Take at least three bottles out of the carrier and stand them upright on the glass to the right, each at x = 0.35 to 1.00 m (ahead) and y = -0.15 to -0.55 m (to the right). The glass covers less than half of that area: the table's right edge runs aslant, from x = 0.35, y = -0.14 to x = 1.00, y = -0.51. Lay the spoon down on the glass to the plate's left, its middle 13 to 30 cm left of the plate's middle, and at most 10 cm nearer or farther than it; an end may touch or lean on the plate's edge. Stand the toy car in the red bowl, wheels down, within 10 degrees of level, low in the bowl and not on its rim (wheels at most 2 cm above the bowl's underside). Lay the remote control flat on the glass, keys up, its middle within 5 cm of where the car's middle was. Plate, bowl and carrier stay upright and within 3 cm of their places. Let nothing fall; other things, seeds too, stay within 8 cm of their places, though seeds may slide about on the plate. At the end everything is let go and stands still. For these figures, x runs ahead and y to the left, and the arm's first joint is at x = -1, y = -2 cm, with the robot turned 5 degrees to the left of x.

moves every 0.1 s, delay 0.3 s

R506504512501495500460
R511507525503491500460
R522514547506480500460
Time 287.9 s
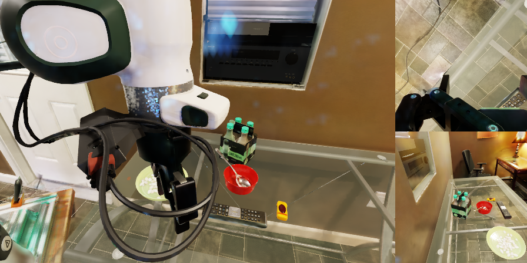C530 R491577308502599487456512589087e377470301

R530519564509472501465
R536522573511465501475
R540523574512461501485
R541523571513459501495
R541522567513458501500
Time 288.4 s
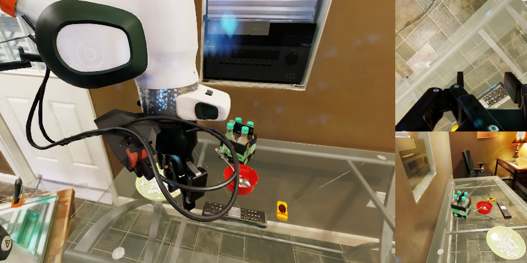C530 R494580321505600493439508579050e383470302

R541521564513458501500
R541520563513458500500
R541520564513457500500
R541520565513457500500
R540521567513457500500
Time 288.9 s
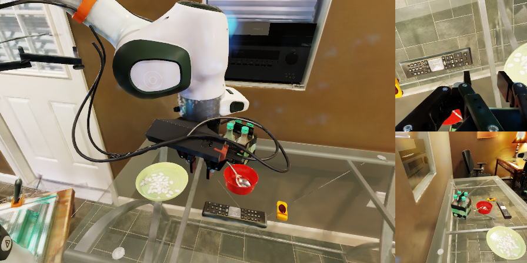C530 R505588348501599512407497538039e402471310

R539521570513456501500
R539522574513456502500
R541524577513456502500
R540526573513461502500
R539528568512466503500
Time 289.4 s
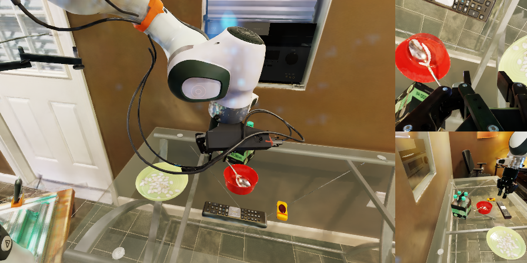C530 R517596372492597525401496483039e421478322

R532528552510474503500
R527526540509481502500
R519516524507488502500
R512506514505493502500
R507497507504496502500
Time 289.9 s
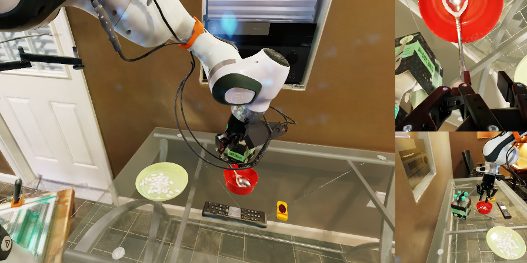C530 R527606395479593529418499443039e440494332

R504493505504498502500
R502492504503498502500
R501494504503498502500
R501496503503499501500
R500499503
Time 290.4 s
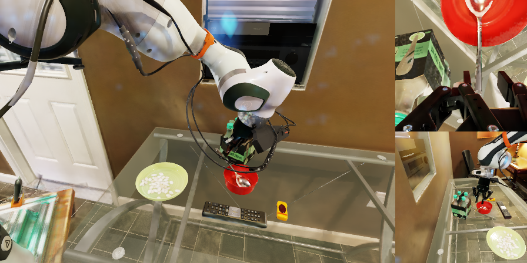C530 R531610399476593529422500437039e446501335

R500501501
hold
hold
hold
hold
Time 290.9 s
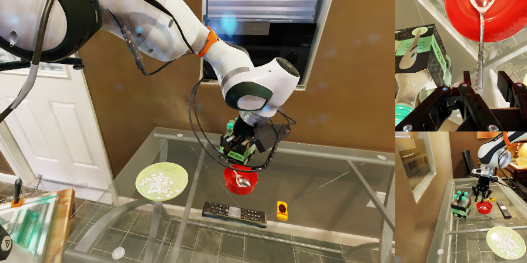C530 R531609400475591532423501436039e447502334

hold
R498512500500499500500
R496524501
R495532502500498500500
R496536503
R498532504
R500527504
R502517503
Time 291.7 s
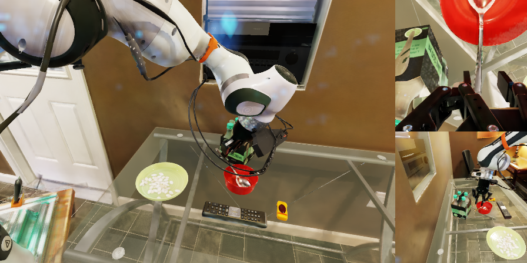C530 R529614400472591531424499434039e448504335

R503509502
R504503501500501497500
R504501501500501497500
R504501501500501497500
R502501500
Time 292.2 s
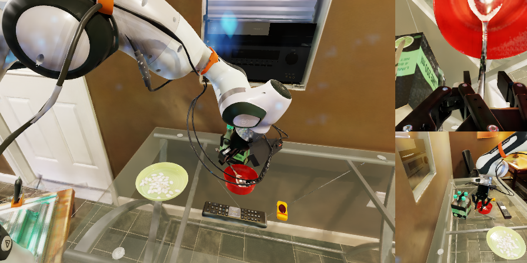C530 R528622401471591531425499434039e450507336

hold
R498501498
R497501498
R497499499
R498498499
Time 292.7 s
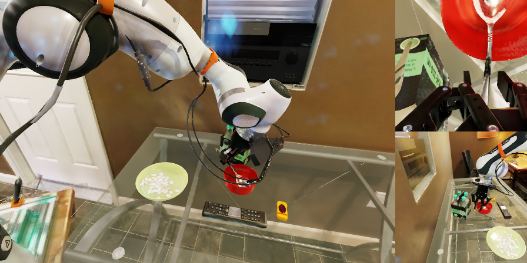C530 R530622401474591531424501435039e450507336

R498497499
R499497499
R499497499
R499498499
hold
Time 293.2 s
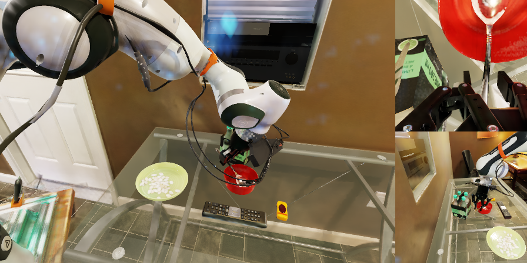C530 R529623401474591531424501435039e450507336

hold
hold
hold
hold
R501501500500500500460
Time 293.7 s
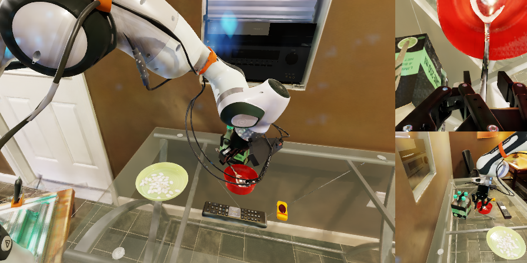C530 R529622401474591531424501435039e450506336

R501501500500500500460
R501501500500500500463
R501500500500500500473
R501500500500500500483
R501501500500500500491
R501487500500500500491
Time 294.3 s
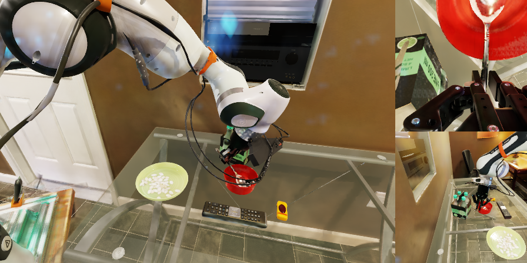C530 R529622401474591531424501435013e450506336

R501474500500500500491
R488458507498500499491
R474445514496500498491
R449458524491500496491
R430475531487500494491
R420497534485501491491
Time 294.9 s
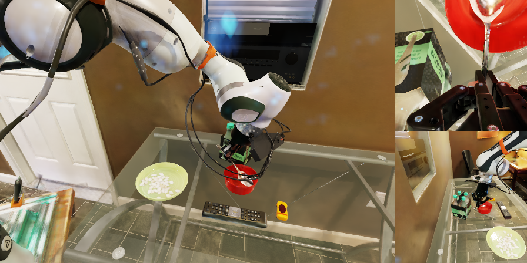C530 R530616403476592532424503435009e447503336

R419513534484502488491
R422521531483502487491
R426522528483502486491
R432522527484503486491
R435521528485503486491
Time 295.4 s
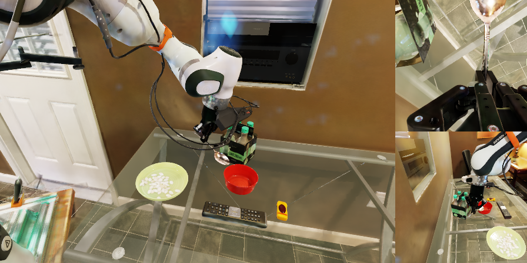C530 R505611418485597518426501433009e432492341

R443521526487503487491
R450522525488503488491
R464523521491503490491
R475525519493503492491
R488527514496503494491
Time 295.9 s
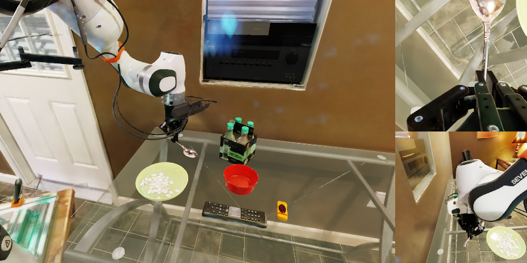C530 R476620431500600499426499432009e419489351

R497527511498503496491
R505524508499503497491
R509522506499502497491
R511518506499502497491
R510516507500502497491
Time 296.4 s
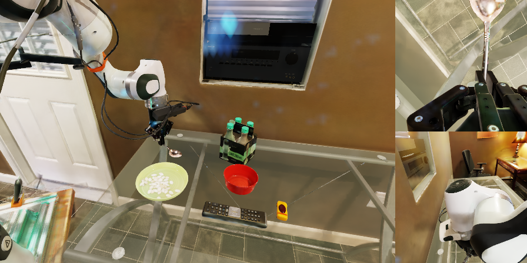C530 R463628436505600492426499433009e414492358

R510511507500502497491
R509507507500502497491
R509504507499502497491
R509503507499502497491
R509503506499502497491
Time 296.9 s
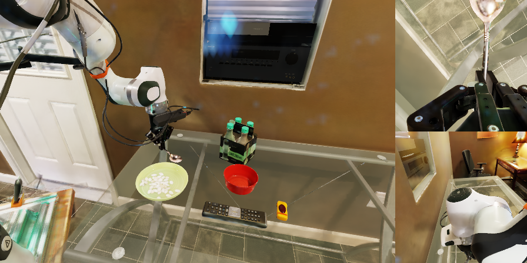C530 R463634436506600492426499433009e416495360

R508503506499502498491
R506503505
R504503503
R502501501
hold
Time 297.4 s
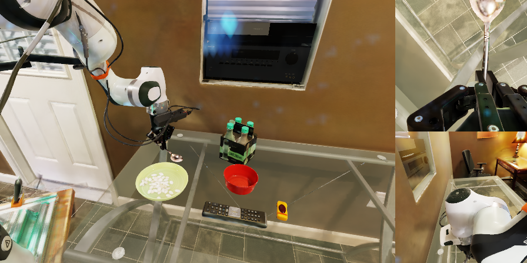C530 R465634437507599492425500434009e416496361

R499499498
R499498498
R499498497
R499498498
R499498498
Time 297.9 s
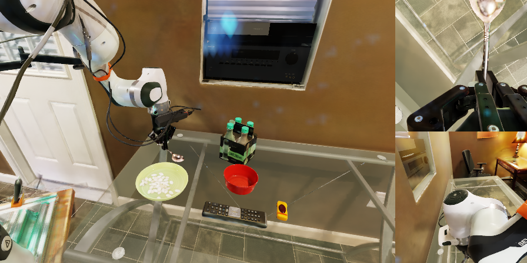C530 R466635438508599492424501435009e416497362

R499498499
R499498499
R499498499
R499498499500500500540
R499498499500500500540
R499498499500500500540
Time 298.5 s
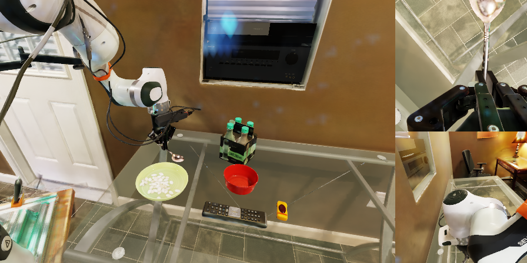C530 R466635438508599491424500435009e416497362

R499498499500500500539
R501486498500500500529
R503473496500500500520
R521464482501504500510
R537459468502507500500
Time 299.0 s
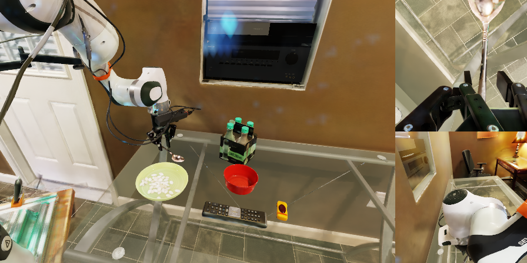C530 R465635438508599491424500435042e416496361

R553467453502512501500
R560478444502514502500
R562489441503516502500
R559497443504518503500
R557500446505519503500
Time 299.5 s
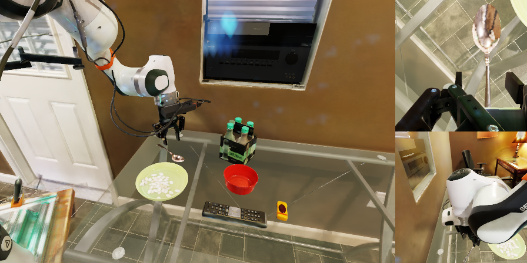C530 R478622430509599490419502442058e417491355

R557501449505520503500
R559500452506520503500
R562499454506521502500
R564500456506521502500
R566502456506522502500
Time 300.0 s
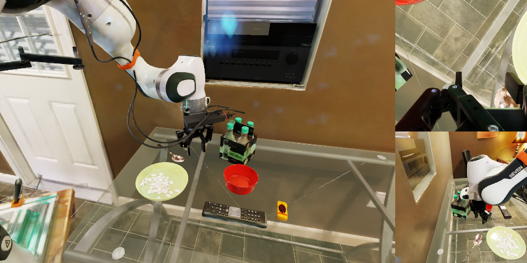C530 R503619406506599490406502465058e425489346

R568505457505522502500
R570507457505522502500
R571508458505522502500
R572509458505522502500
R574510458505521502500
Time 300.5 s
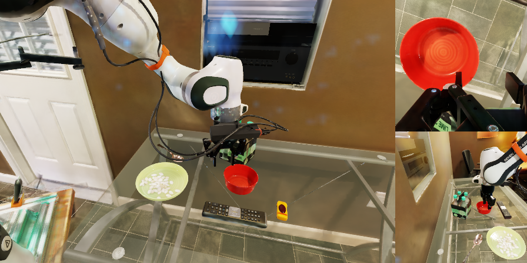C530 R527615385504600494400503493058e433492340

R575512458504520501500
R571515463504517501500
R566519467504514501500
R553525478504511501500
R542529487504508500500
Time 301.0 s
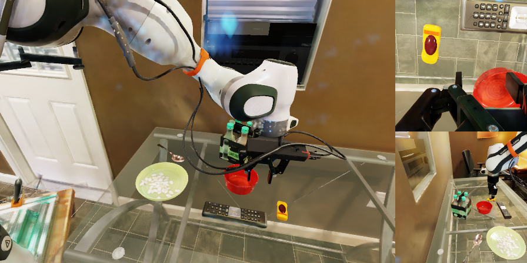C530 R552614364501600496402502519058e445500336

R528526498503505500500
R517520505503503500500
R511514508503502501500
R507510508504502501500
R506509507504502501500
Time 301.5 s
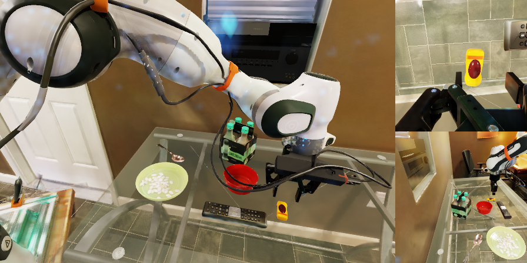C530 R566618354501600496405502530058e455512333

R505509505504501500500
R504510503
R504508501
R503505501
R503501501
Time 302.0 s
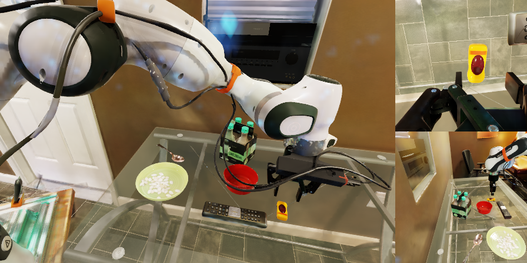C530 R568620355500600498405501532058e456515333

R502499501
R501498501
hold
hold
hold
